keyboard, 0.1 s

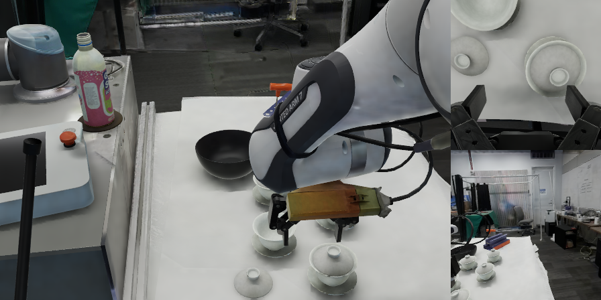R 130 620 639, 2 100 2, 100 -2 4, 85. Camera 732, -2 55 83, 100 4 0

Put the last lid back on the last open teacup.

> a13 f5 x1
